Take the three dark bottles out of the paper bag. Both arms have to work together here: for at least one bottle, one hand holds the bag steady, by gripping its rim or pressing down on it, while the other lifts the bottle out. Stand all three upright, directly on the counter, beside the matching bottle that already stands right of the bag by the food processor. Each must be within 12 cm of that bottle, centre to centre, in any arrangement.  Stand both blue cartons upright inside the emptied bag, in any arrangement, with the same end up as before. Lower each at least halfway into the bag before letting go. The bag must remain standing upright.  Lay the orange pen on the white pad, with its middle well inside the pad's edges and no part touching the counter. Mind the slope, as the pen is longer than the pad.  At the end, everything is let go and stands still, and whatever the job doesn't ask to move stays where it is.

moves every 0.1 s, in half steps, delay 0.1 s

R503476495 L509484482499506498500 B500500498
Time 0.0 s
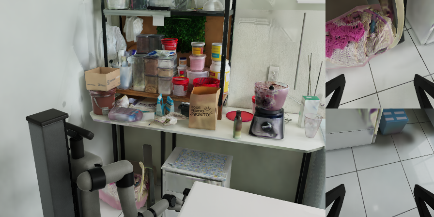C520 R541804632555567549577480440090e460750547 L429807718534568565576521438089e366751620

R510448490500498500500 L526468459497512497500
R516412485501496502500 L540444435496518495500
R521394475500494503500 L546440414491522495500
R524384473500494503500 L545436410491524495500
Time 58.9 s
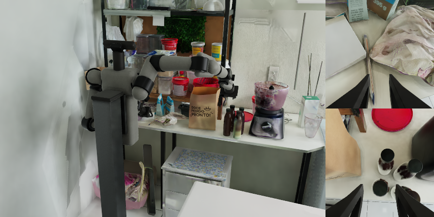C520 R602643697520574564595500470041e539574607 L478694745554558561581484444025e394672660

R477460512499486503500 L495502502
R458462523497480503500 L496496502
R449456529497476503500 L495494504e522502480
R448460540500478500507 L496494506e528502475
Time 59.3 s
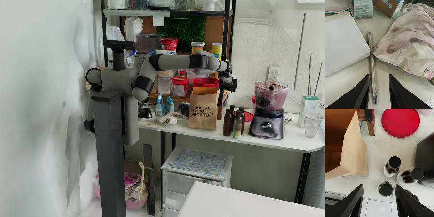C520 R596634701512574566598500481041e538572606 L478695745553558561582484445025e398673656

R441482544498478501507 L496496502
R430500548497478503505 L495498502
R450506531498484505500 L497498503
R452504530499486503500 L499498503e528500475
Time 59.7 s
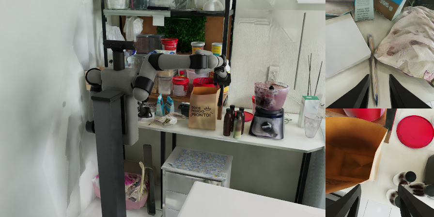C520 R586632709504575566600500494048e539572607 L478695745553558562582483446025e401673653

R446498537499482503500 Le531500471
R432496549499478503500 L501498497
R452500534499484503500
R450502531499486503500
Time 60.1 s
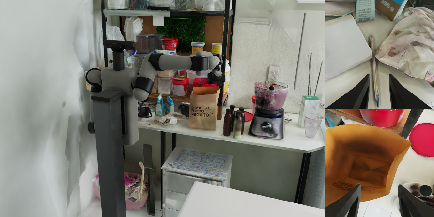C520 R577631717498574567600499504048e540574610 L478695746553558562582483446025e404673651

R444502536496482502500
R430498548497478503500
R449498533499484503500
R452500530499484503500
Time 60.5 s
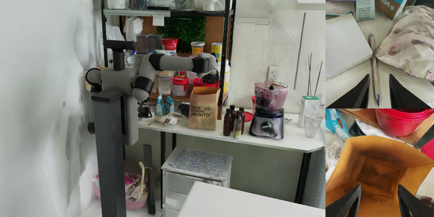C520 R569631723492575565599499513048e542577613 L478695746553558562582483446025e404673650

R445500535496482502500
R431498548497478503500
R448500532500484504500e512526523
R450502531499486503500e510528524
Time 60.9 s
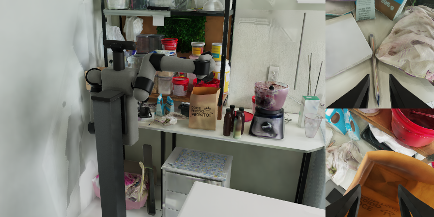C520 R558629731484575564597499526048e544582619 L478695746553558562582483446025e404673650

R446512532496488502500
R429520542495484504500
R449510529497488503500
R452508530497490503500
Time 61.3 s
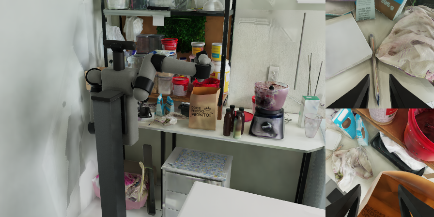C520 R550630737480576562595499532048e545586624 L478695746553558562582483446025e404673650

R447512534496492502500
R431516546497490503500
R452512530496492502500
R460510529
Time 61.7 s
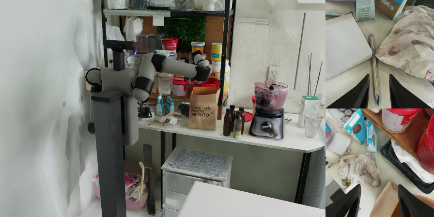C520 R539632745474576560592501539048e545591633 L478695746553558562582483446025e404673650

R456516535
R437522545498496501500
R451518528
R460516529497500499500
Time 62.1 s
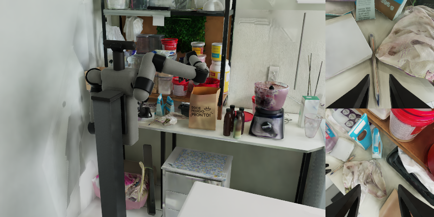C520 R530635752473576559592501540048e544596641 L478695746553558562582483446025e404673650

R459520536497506497500
R437526545
R450522526
R457522526496502502500e483532540
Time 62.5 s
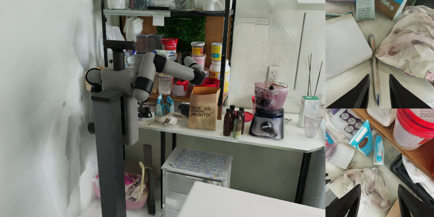C520 R522638759476577559593500538048e541601650 L478695746553558562582483446025e404673650

R457526532496506500500e476536550
R434532544
R452526525
R459526525496502500500
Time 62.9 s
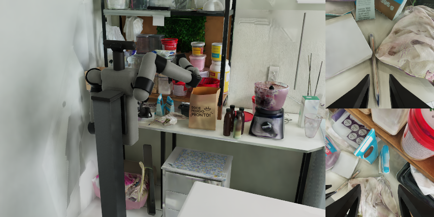C520 R513641766477577559593501536048e537606658 L478695746553558562582483446025e404673650

R457528532496506500500
R436530543496504502500
R453520527
R459526525496502500500
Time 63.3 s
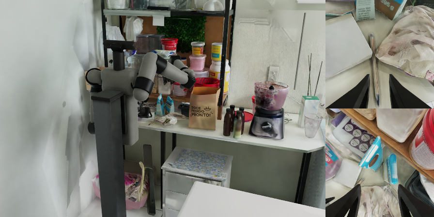C520 R505645773479578559595501533048e530610667 L478695746553558562582483446025e404673650

R460534533495508498500
R444538542496508500500
R450524526
R468532521497506499500
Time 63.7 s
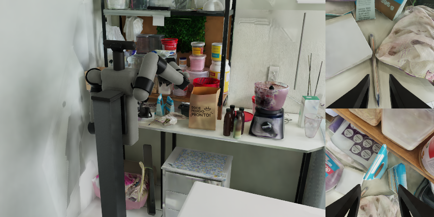C520 R498651780482579558596501528048e523613674 L478695746553558562582483446025e404673650

R482542523497512497500
R476550524496512500500
R472536521496508502500
R479524518498506501500e465524520
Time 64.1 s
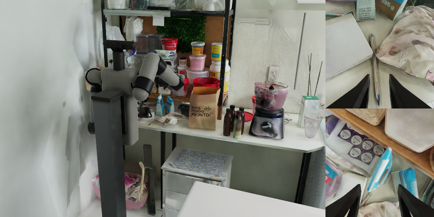C520 R495659784488581557598500520048e516617679 L478695746553558562582483446025e404673650

R487512510e476524510
R486518504497502503500
R488520503496504502500
R487520506
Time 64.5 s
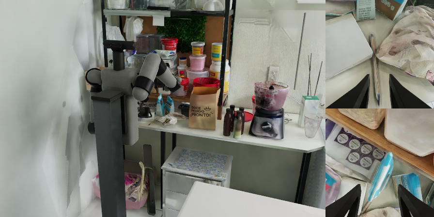C520 R494661787490581558599500517048e512619681 L478695746553558562582483446025e404673650

R493516505498504501500
R493514505498504501500
R493516505498504501500e479520507
R493514505500504500500e478522505
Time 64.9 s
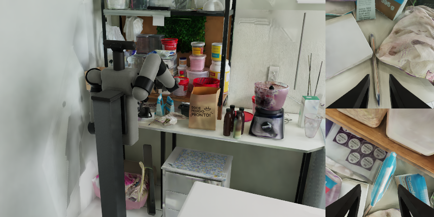C520 R494663788492581557599500514048e510620682 L478695746553558562582483446025e404673650

R488514499
R486506498
R490500498
R493502499
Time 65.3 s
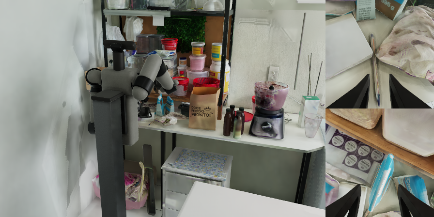C520 R494664789493581558599500512048e508623683 L478695746553558562582483446025e404673650

R493502499
R493502499
R495500498
R497500497
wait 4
R502514504500502500500
R503528507500504500500
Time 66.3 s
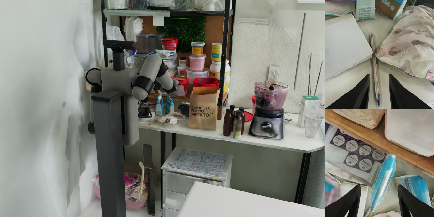C520 R493665789493581558599500512048e507623683 L478695746553558562582483446025e404673650

R503544512498508501500
R500548515498508501500
R496538515501506502500e471516508
R497528512503506503500e474518505
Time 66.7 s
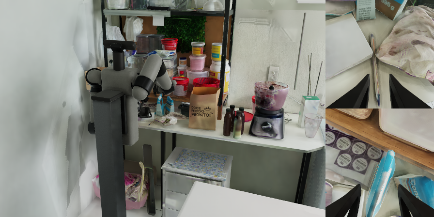C520 R495674791497582557600498507048e504624684 L478695746553558562582483446025e404673650

R495514509
R495502504
R497494503500500500460
R500494504500500500460
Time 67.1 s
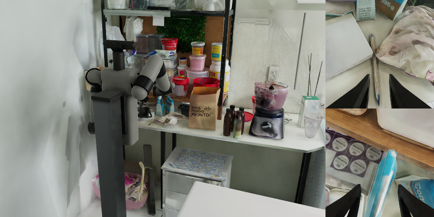C520 R494677791497582557600500505035e502626685 L478695746553558562582483446025e404673650

R500494504501500502466
R499496503501500502486
R499496503501500502490
R499496503501500502490
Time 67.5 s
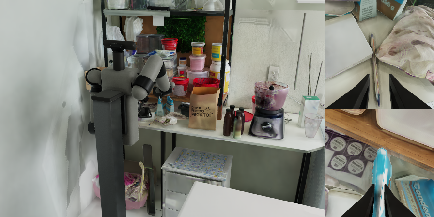C520 R495677791498582557600499505012e502626685 L478695746553558562582483446025e404673650

R499496503501500502490
R496474502
R496450502
R497410503
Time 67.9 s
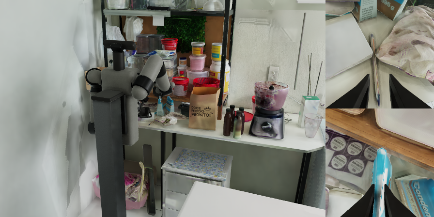C520 R494676790497583556600501505012e502625685 L478695746553558562582483446025e404673650

R502378510505500498490e494480511
R501360502507488497490e507474506
R489366490507478497490
R486384469504468498490
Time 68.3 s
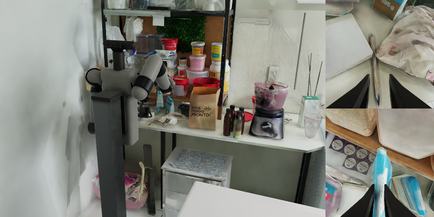C520 R492653789491582556599502513012e505621685 L478695746553558562582483446025e404673650

R498394460502464495490
R529396448502470495490
R555396441502476495490
R579406437504486494490e591418438
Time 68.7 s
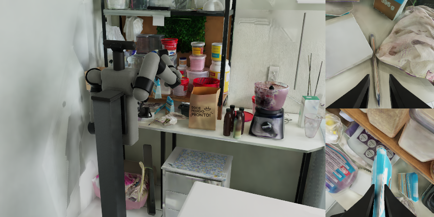C520 R492635779477582552593503536012e517610679 L477695746552558562582483446025e404673650

R591422434502494495490e584422428
R598426435504498494490
R601424436504500494490
R594424435503498497490
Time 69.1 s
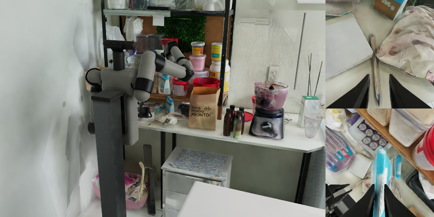C520 R508623765476583551591502541012e531597666 L478695746552558562582483446025e404673650

R589422435504496498490e542406407
R582430444505498496490e528410415
R573436453504502494490
R563442459505500496490
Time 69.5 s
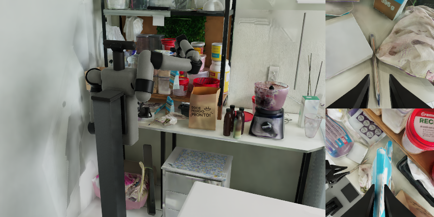C520 R521614755473583550590503543012e538585653 L478695746553558562582483446025e404673650

R540460472
R549464472
R558464468
R569458459
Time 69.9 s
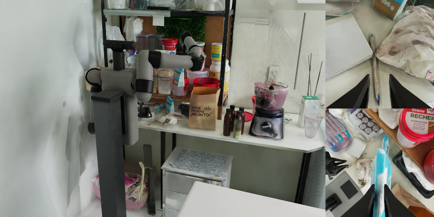C520 R528609749472582549589504545012e540579645 L478695746553558562582483446025e404673650

R555464471504504494490
R554470474503504497490
R561476471
R577474462503506497490
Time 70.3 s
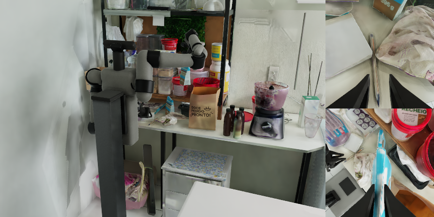C520 R538605742471582549589504546012e540575637 L478695746553558562582483446025e404673650

R564474472504508494490
R555476476503506497490
R552480479
R557482475503506497490
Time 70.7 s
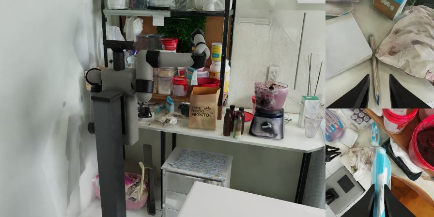C520 R549603737472582550590503544012e541573632 L478695746553558562582483446025e404673650

R558484477502508495490
R542486481503506497490
R534488487
R529488487
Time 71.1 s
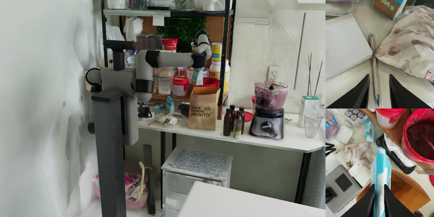C520 R557603734475582551591502541012e541573629 L478695746553558562582483446025e404673650

R526486491
R526486491
R525486491
R524486490501504497490
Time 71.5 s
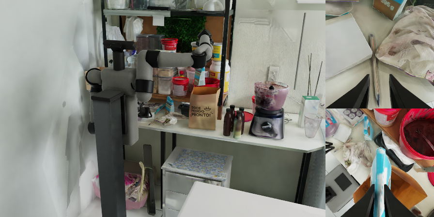C520 R560603733475582551591502541012e541573629 L478695746553558562582483446025e404673650

R525486491
R519486494
R512484497
R507484497
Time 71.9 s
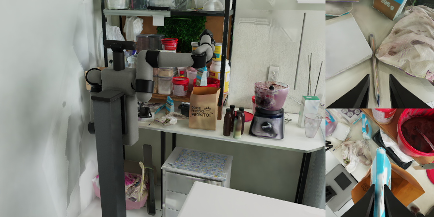C520 R562603732476583551592502540012e541573628 L478695746553558562582483446025e404673650

R507484497
R507484497
R508484499
R506486499
R504488500
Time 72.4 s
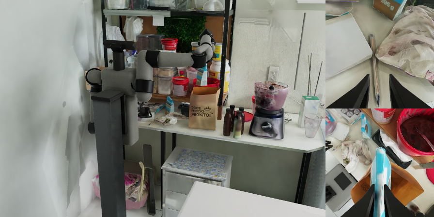C520 R562602731476582551592502539012e541572628 L478695746553558562582483446025e404673650

R504492500
R502496499
hold
hold
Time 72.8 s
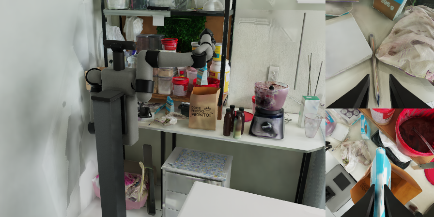C520 R563601731477582552592501539012e541572628 L478695746553558562582483446025e404673650

hold
hold
R499526503
R499554503500498500490
R500578500
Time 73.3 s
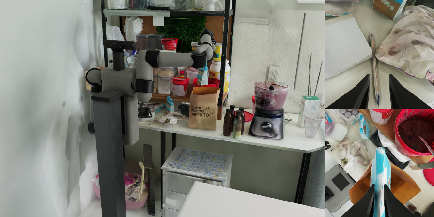C520 R563604732478582553592499540012e541573627 L478695746553558562582483446025e404673650

R499588498496496502490
R501590497496496500490
R500560500
R498560501496498502490
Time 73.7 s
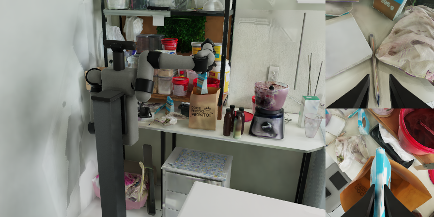C520 R563619732476583551591500542012e543578626 L478695746553558562582483446025e404673650

R497566503
R496584502498496501490
R493570499
R493566499497498503490 L503510507503500503500
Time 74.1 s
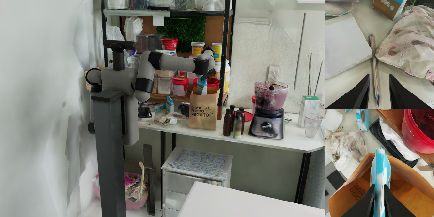C520 R562632732474583549590501544012e544582626 L478695746553558562582483446025e404673651

R495564504499498503490 L508522514505500507500
R492578506498498505490 L510532517507500510500
R492568501495498504490 L507516516507500506500
R491568504495498504490 L504512514e511498500
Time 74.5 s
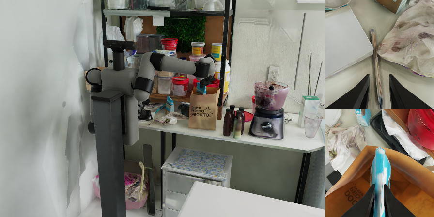C520 R562643732472583548589504545012e545587628 L479701747550560562583488445025e405673652

R490566511497498503490 L502518510e509498496
R490580511498496505490 L504526505503500501500
R487560506 L501520502
R486560504 L498516501
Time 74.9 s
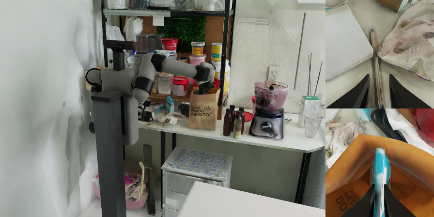C520 R561655734469583547588507546012e545592630 L480704748550559563583489445025e406674652

R489534505e502526505 L497508503e493498505
R489550509499500503490e503536512 L498518501
R489546505 L499514503
R485558506 L499506503
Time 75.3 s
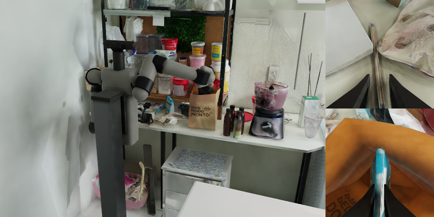C520 R560662735468583547588507546012e546597632 L480707748550559564583490445025e405674652

R486558508
R488540507
R487522501
R495506502500500500516 L501498502500500500475
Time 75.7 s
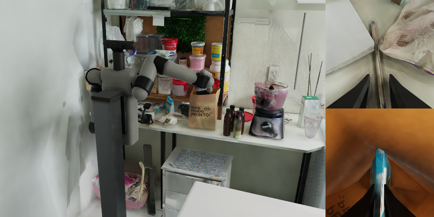C520 R559669735468583546588508546012e546601633 L480707748550559564583490445025e405674652

R497502503500500500516 L500498500500500500475
R495502504500498500514 L500498500500500500487
R492508501 L498500501500500500495
R493514494 L500500500500500500495
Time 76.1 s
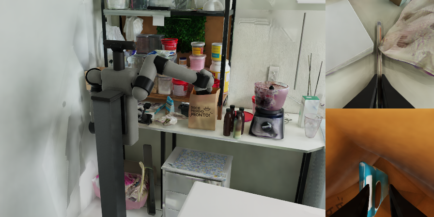C520 R559667737469582547588507547026e546601634 L480707748550559564583490445005e405674652

R498510495 L500500500500500500495
R498506496
R498506496e500500500 Le497498503
R499482494 L488496483
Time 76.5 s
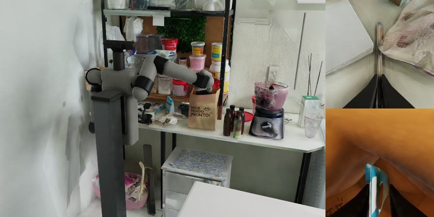C520 R559668737469582547588507547026e546600633 L480707748550559564583490445005e404673651

R503460492 L477492467
R507434490 L467494451
R512416488501502497500 L468498447
R511422491 L474498450
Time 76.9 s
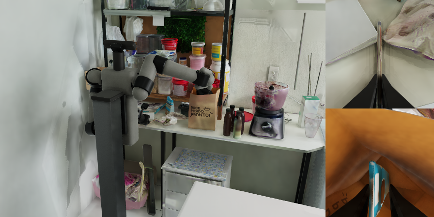C520 R560660735469583546588506547026e546597632 L474707742549559564583491445005e400673646

R509424491503502497500 L482486473e488494468
R507422490503504497500 L486470493500504500495e497496484
R507414490 L486460504
R509440496 L493474503
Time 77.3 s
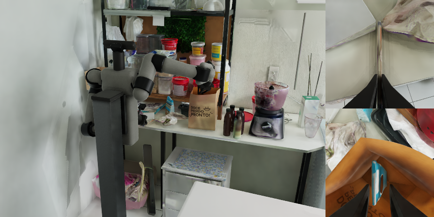C520 R561647733472583548589504545026e545590629 L471702738551559563582490444005e396672642

R505426496503502497500 L496462506502508499495
R500404491503502497500 L501440506502516499495
R475416507506500499511 L500446539511508500495
R450442526512498501511 L504476564514500498495
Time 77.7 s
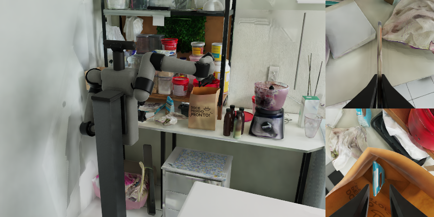C520 R561632733474582551590501544030e545585627 L470694741554557562579492439005e395672645

R435480531510496502506 L501504567513496499495
R436508533504496505500 L505498566514496496495
R438512538504498505500 L506492572518496496495
R434512543506498504500 L506496572518496496495
